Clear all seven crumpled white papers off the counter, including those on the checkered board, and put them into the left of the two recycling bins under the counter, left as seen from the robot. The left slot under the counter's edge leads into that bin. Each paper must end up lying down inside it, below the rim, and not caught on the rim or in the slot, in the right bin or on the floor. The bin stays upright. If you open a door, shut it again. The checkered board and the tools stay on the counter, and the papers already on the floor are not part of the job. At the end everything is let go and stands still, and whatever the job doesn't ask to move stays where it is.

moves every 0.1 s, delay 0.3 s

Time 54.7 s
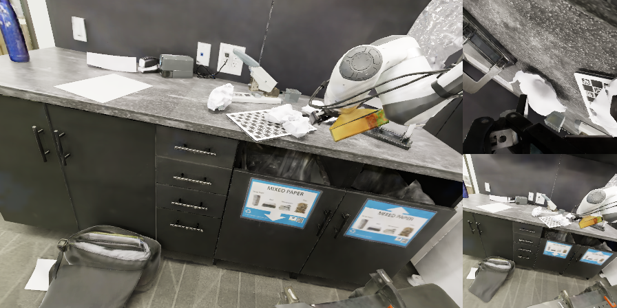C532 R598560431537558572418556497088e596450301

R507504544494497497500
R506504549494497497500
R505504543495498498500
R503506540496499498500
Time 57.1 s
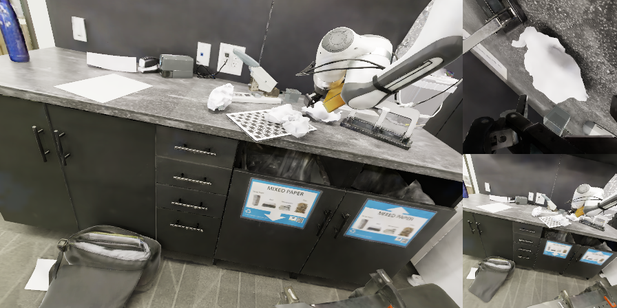C532 R601558466539562568424564485088e602468322

hold
hold
R506510509500499501500
R512519519
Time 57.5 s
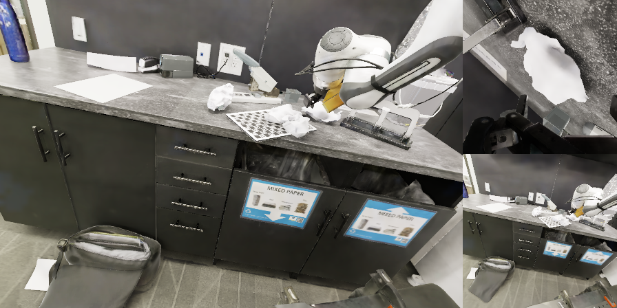C532 R601559466539562568424564485088e602468323

R515523523
R518529529499498501500
R519531534
R514525530
R512523530501498502500
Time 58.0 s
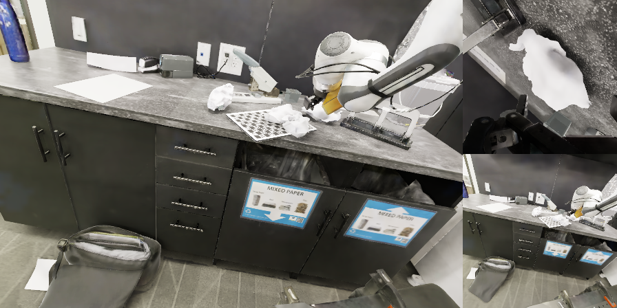C532 R603563469539563567424563485088e603472326

R511522529502498502500
R509518527502497502500
R507516524502497502500
R503510518502497501460
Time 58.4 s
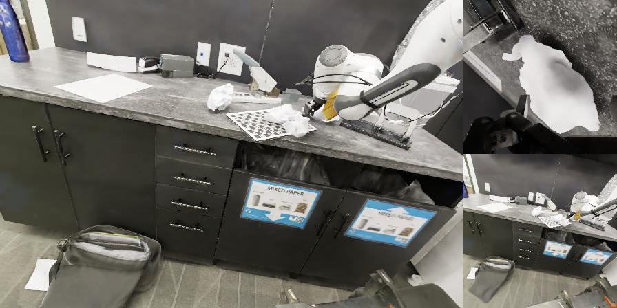C532 R608571476540564566424563484088e605482332

R500505513502497501460
R498501509501498501460
R496499506501498501460
R496498504501498501460
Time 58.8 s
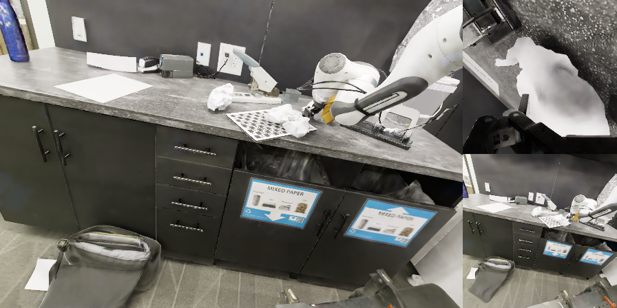C532 R611576481539564566424563484079e606489335

R496498503501498501460
R497500502501498501460
R499500501501499500460
R500501501500499500460
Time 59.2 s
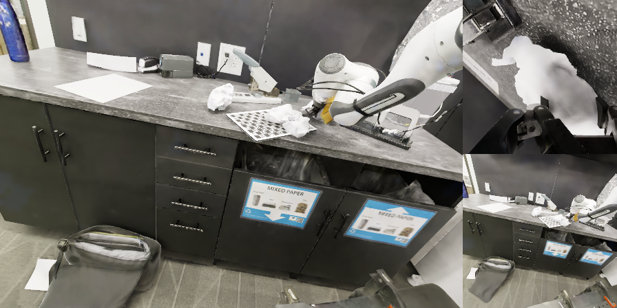C532 R611576483539564567424563484047e606491336

R501500500500499500460
hold
hold
hold
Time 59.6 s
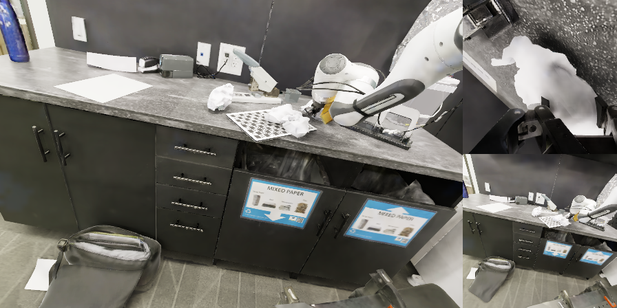C532 R610576483537564568424562483046e606491336

hold
R500491496
R500482493
R499462486
R498444478
R498452476e497453476
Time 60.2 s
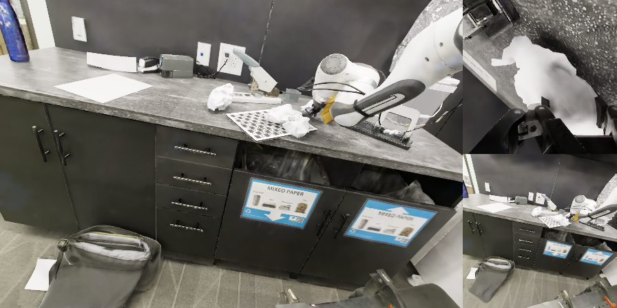C532 R611575483537563568424562483046e606490335

R499469476e497462480
R500488478
R500501481
R500504484
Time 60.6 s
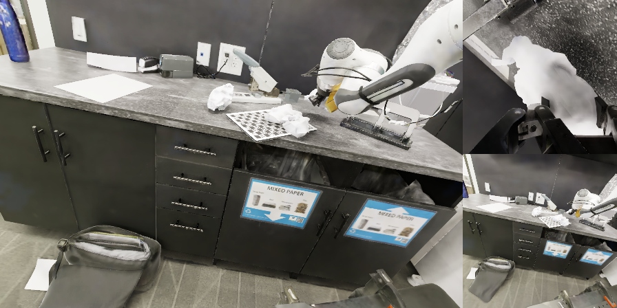C532 R610562483536562569424563484046e606484333

R500503486
R500500488
R500498491
R499498494
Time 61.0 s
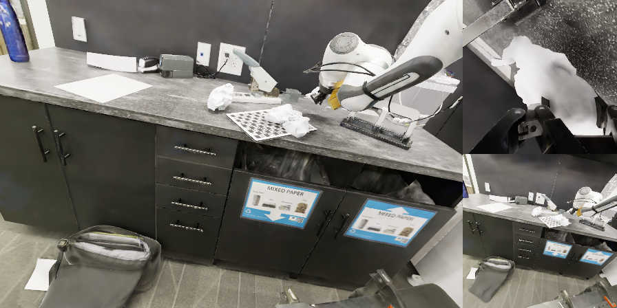C532 R610561481537563569424562483046e606481331

R500499497
hold
R501502501
R501502502
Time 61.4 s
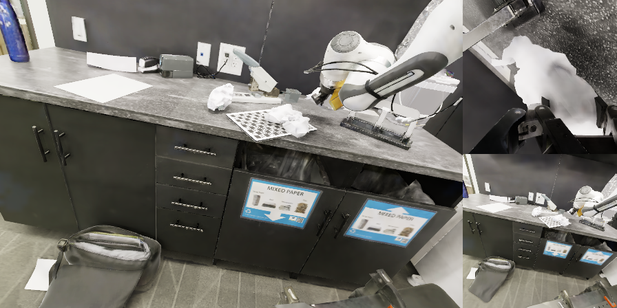C532 R610560478537564568424563482046e605478329

R500501503
R500501503
R500501503
R500501503
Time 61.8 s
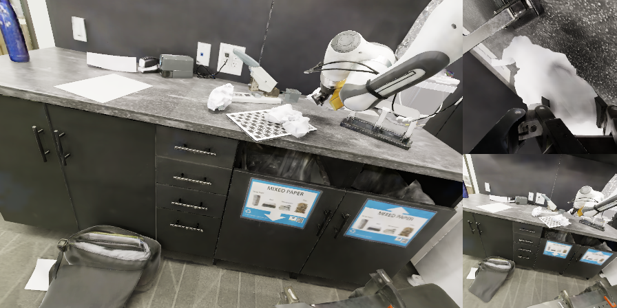C532 R610561477537564568424562483046e605478329

R500501503
R499501503
R498501488502502500490
R497500473502503501490
R496499458503504500490
R498496459502503499490
R499493453502503499490
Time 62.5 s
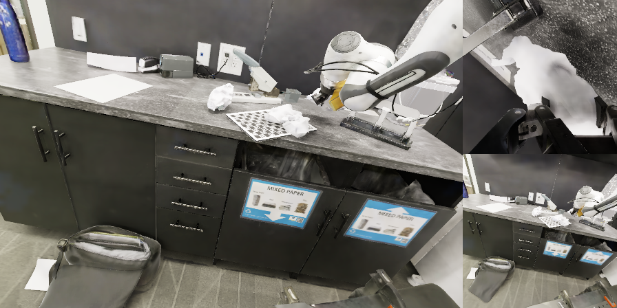C532 R610561477537564568423561484046e605477328

R500492448503504499490
R499494443503504499490
R499494451503503499490
R499494450503503499490
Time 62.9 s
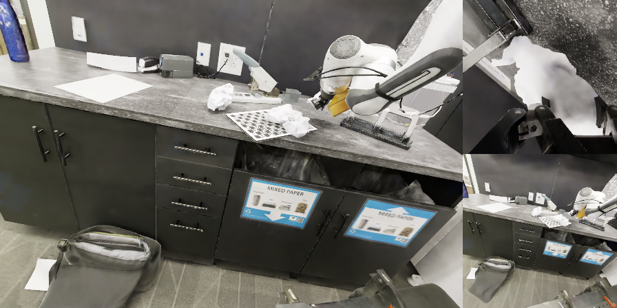C532 R609563468539563567421560489046e604471324

R499495448504504499490
R499497444504504499490
R500496453503504499490
R500495452504504498490
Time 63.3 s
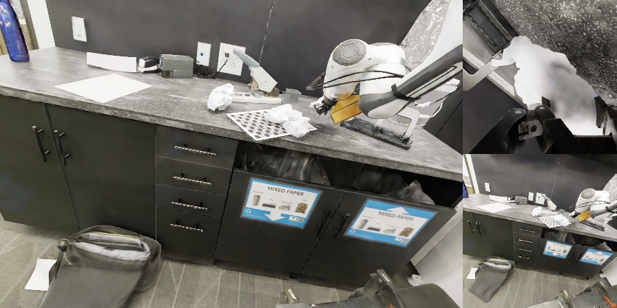C532 R608563455540562568420559494046e602463318

R500495452505504497490
R499498448506505497490
R499496457505504497490
R498497456506504498490
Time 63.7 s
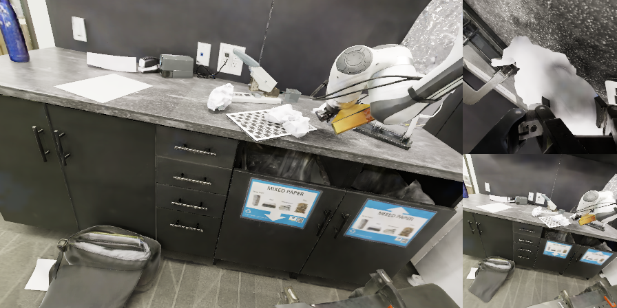C532 R607566443541561567418557498045e600457311

R496498456507503498490
R495501452507503498490
R496499460506503497490
R494502462507503497490
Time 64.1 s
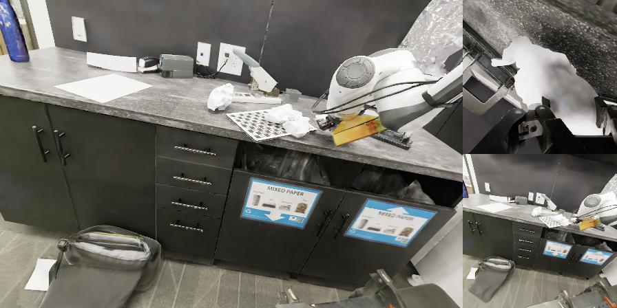C532 R606568431544559568418556504045e598453306

R492505463508502498490
R490510460509502498490
R492506468508501498490
R490510471508501498490
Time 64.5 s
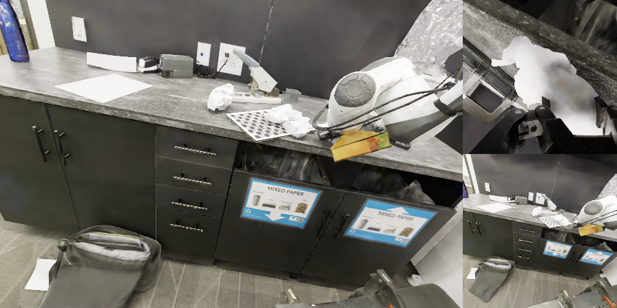C532 R605573419546557568418556510045e595450302

R489514474509501498490
R487520474510501499490
R488518481508500499490
R486525488508499499490
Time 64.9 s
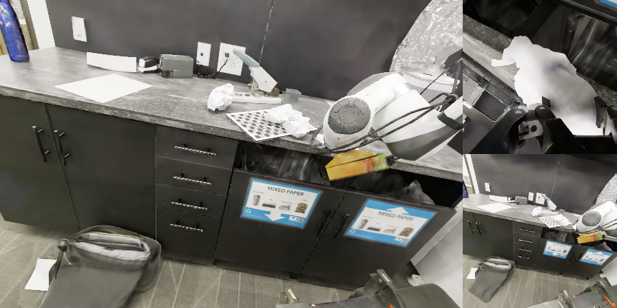C532 R603579409549553569418555515045e594449301

R486530494509499499490
R484538497510500499490
R485533499508499500490e493524534
R484535508508499500490e493531539
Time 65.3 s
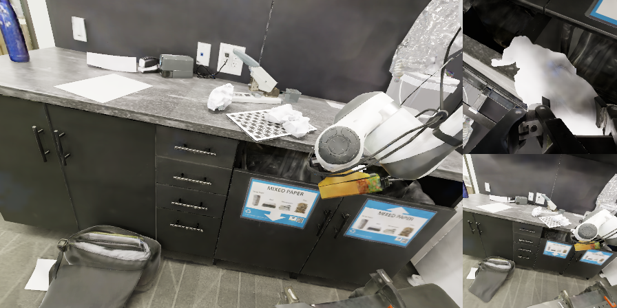C532 R600586401550549571418554521045e592451304

R484535518510499500490
R484538526511499500490
R488533525509499500490
R488532532509499500490
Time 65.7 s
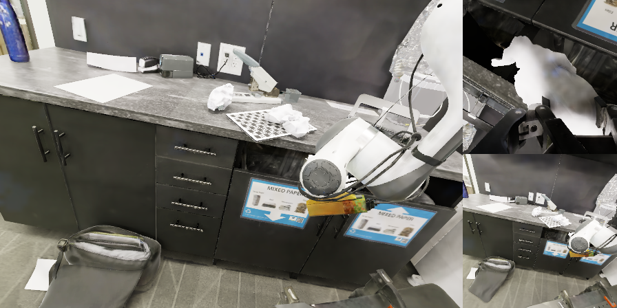C532 R596596399551544574418552526045e591458314

R489528540511499500490
R488527547512499500490
R489522540510498500490
R490519543510498501490
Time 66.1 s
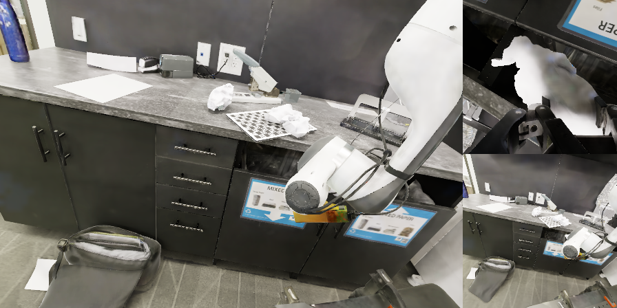C532 R593605404552538577418549531045e589468324

R490513547511498501490
R490509553513498501490
R491507544511499501490
R491507545510499502490
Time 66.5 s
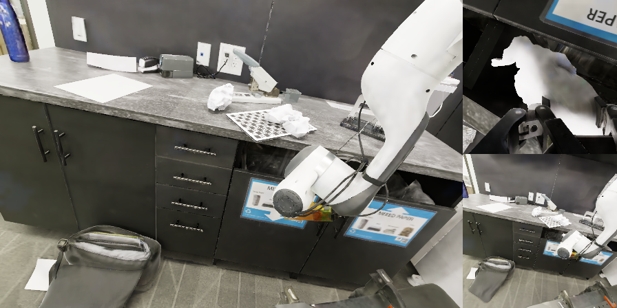C532 R591611414551531580418544535045e589479331

R490506547511498502490
R490504552512498503490
R492503542510498502490
R493504539509498502490
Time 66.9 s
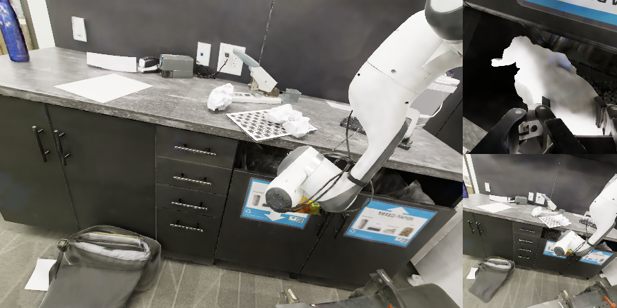C532 R589613426551525582417538540045e588486335

R493504535508498502490
R493504533507498502490
R492504530507498501490
R492504525505498501490
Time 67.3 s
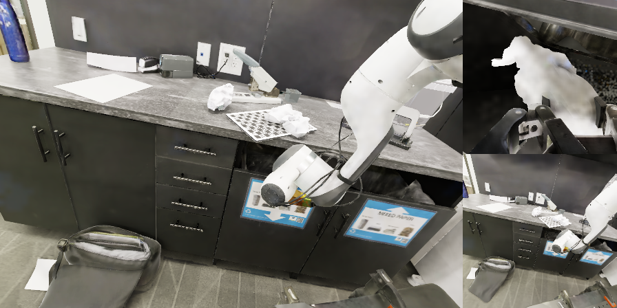C532 R588613437550520584415532543045e588493338

R492504522505497501490
R493503519504497501490
R493503518504497501490
R494503517503497501490
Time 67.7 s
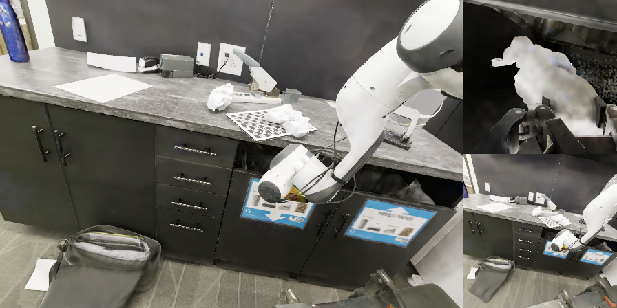C532 R588614444550517585415528545045e588497340

R493503517503497501490
R493503516503497501490
R493503514502497500540
R494503511501497500540
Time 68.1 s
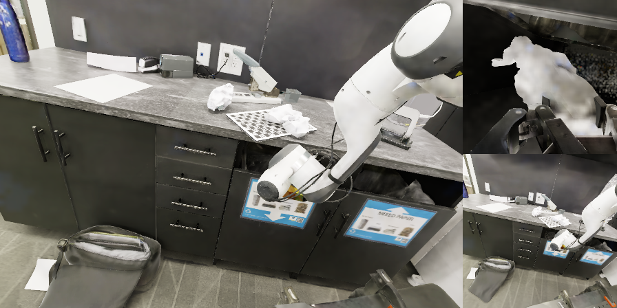C532 R587614447550516585414525546045e588500340

R494503509501497500540
R494502507501497499535
R494502507501497499525
R494502506501497499515
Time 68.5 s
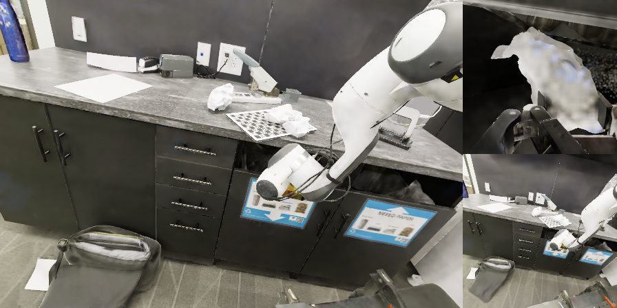C532 R587614449550515585414523546058e588502341

R495502505501497499506
R496501504
R498501502
hold
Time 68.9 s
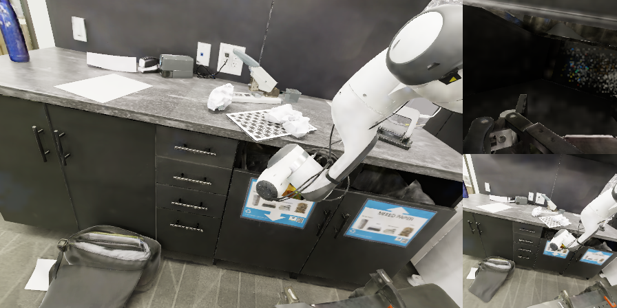C532 R586615450549514586414524545088e587502341

hold
hold
hold
hold
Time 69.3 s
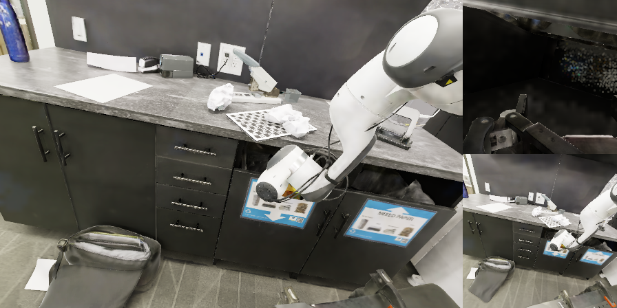C532 R585615451547513587413524544088e587503341

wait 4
R498498485497502501500
R496497470494504502500
R494495457492506503500
R493488447490507503500
R494479443489507503500
R496474443489507502500
R498464438487508502500
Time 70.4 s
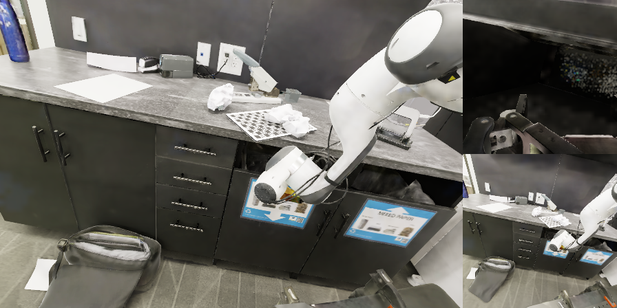C532 R584617445549518586413524544088e586501340

R498457433484509503500
R497447434481509504500
R496437436480509505500
R501448452485506503500
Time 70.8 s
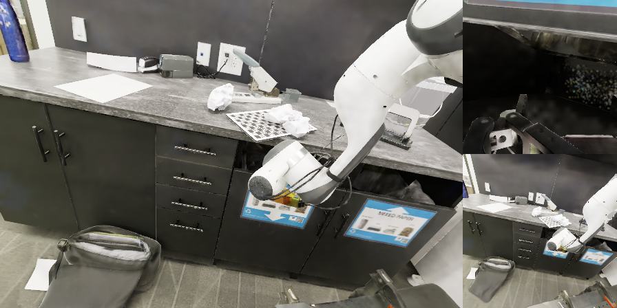C532 R580613432553528580415524548088e586489336

R500443462486506504500
R499441467485508506500
R494434479484511509500
R489427491485513511500
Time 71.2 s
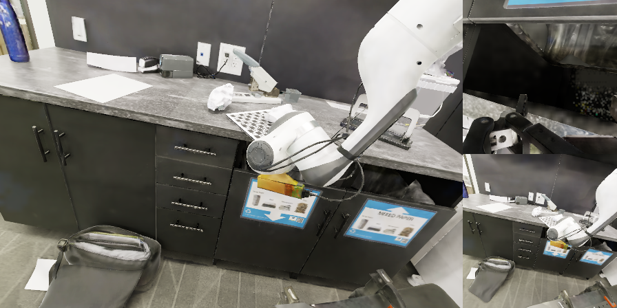C532 R577599419556544570417525551088e588472326

R486427505486513512500
R482432516487512513500
R479440526487511515500e498490487
R477447531486511516500e499500500
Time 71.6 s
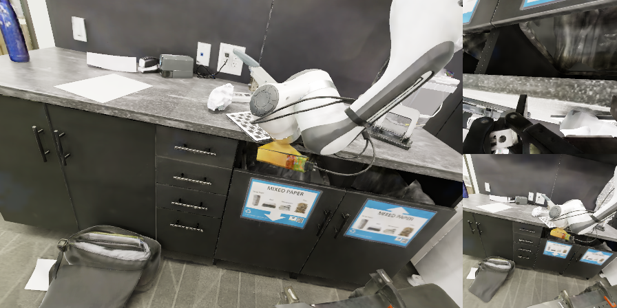C532 R574582416558558557421523557088e589459315

R475452535486510517500
R473454537486509517500
R479473525488506512500
R485491512489504507500
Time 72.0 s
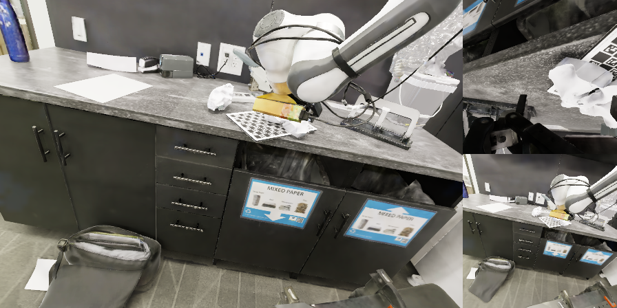C532 R568562424554572543426516565088e589455310

R490507500491502503500
R493511494492501501500
R494509491493500501500
R495504491493500500500
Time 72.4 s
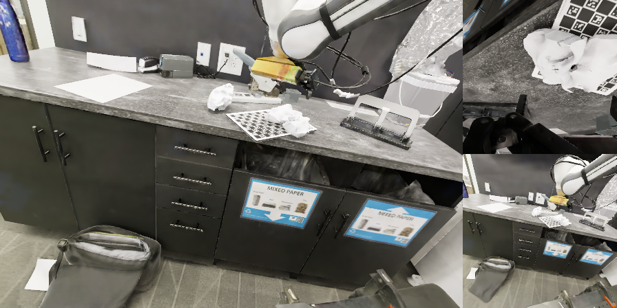C532 R563550434548580537429511569088e589457312

R496501493495500500500
R498500496497500500500
R500500498
hold
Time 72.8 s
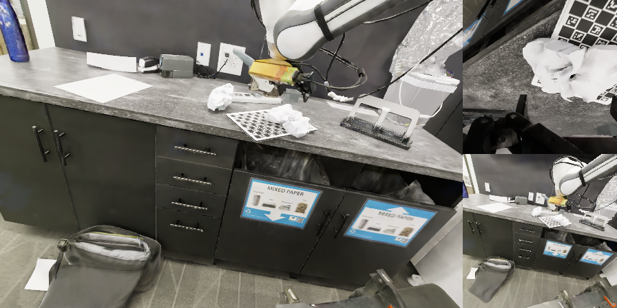C532 R562553433547582533429514569088e589459314

hold
hold
hold
hold
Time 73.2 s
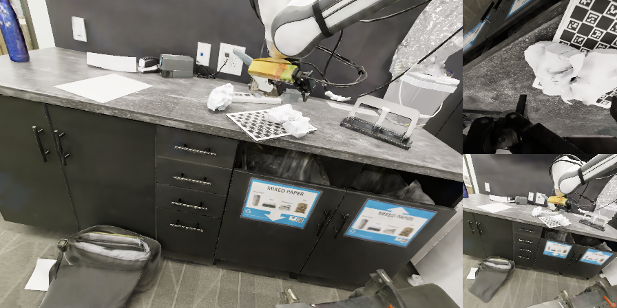C532 R561552432547582531429515569088e589459315

R498514498
R494529496500502500500
R492536496
R492543497502503500500
R494546500503503499500
R497540502504502499500
R511531512505501499500
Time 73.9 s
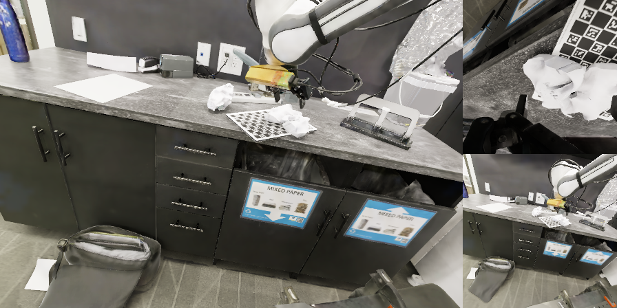C532 R560559431547584528429516569088e589461317

R523521521505501499500
R525511523506500499500
R527506525505500500500
R526505526505499500500
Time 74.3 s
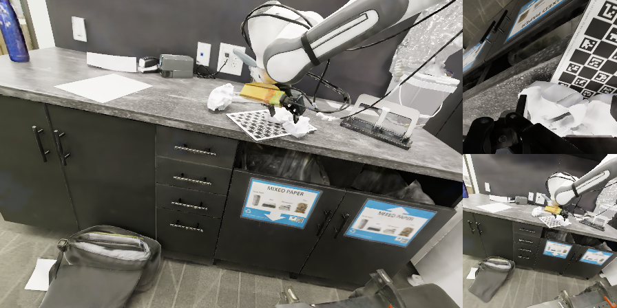C532 R560571430548584526431518570088e589466322

R523504524504498499500
R520504522504497499500e501505504
R511503517503497499460
R504501512503497499460
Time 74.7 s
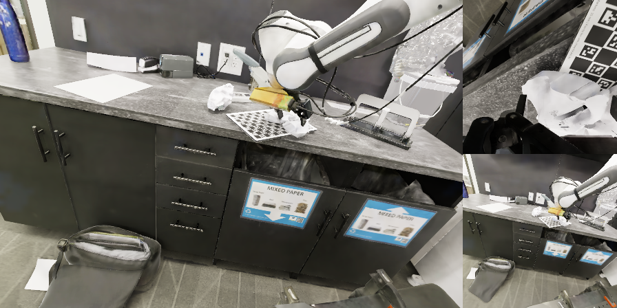C532 R569574435548584526433516572088e591468323

R499500509503497499460
R496500507503497499460
R497500507503498499460
R498500507503498499460
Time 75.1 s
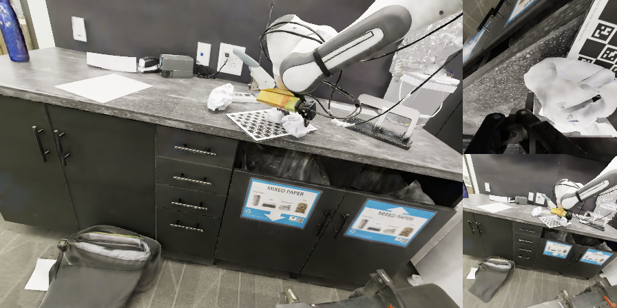C532 R574575438548584526433516572069e593469324

R499500506503498499460
R499500504502498499460
R500500502501499500460
hold
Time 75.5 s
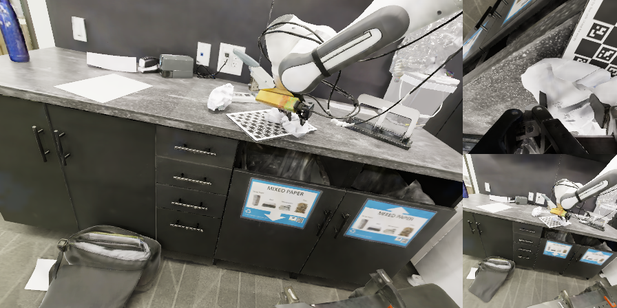C532 R573574439548583528432516572050e592469325

hold
hold
hold
R500491498
